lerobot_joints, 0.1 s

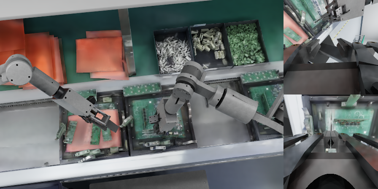R joints 138 -91 -131 -66 39 89 -32, 338 -45 166, 1 17 -99, 100 -1 1, 2. L joints 40 57 -27 -92 -101 61 -24, 311 127 336, -36 -62 -70, -38 -59 71, 46. Camera 18 53 1238, 40 -5 -91, -12 -99 0
{"right_j1.pos": 137.9, "right_j2.pos": -91.0, "right_j3.pos": -130.8, "right_j4.pos": -65.7, "right_j5.pos": 39.1, "right_j6.pos": 88.6, "right_j7.pos": -31.8, "right_grip.pos": 2, "left_j1.pos": 40.0, "left_j2.pos": 57.5, "left_j3.pos": -27.1, "left_j4.pos": -92.0, "left_j5.pos": -100.9, "left_j6.pos": 60.5, "left_j7.pos": -23.6, "left_grip.pos": 62}

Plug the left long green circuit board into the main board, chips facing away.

{"right_j1.pos": 138.1, "right_j2.pos": -91.1, "right_j3.pos": -131.0, "right_j4.pos": -64.8, "right_j5.pos": 39.4, "right_j6.pos": 88.3, "right_j7.pos": -32.5, "right_grip.pos": 0, "left_j1.pos": 40.0, "left_j2.pos": 57.5, "left_j3.pos": -27.1, "left_j4.pos": -92.0, "left_j5.pos": -100.9, "left_j6.pos": 60.5, "left_j7.pos": -23.6, "left_grip.pos": 65}
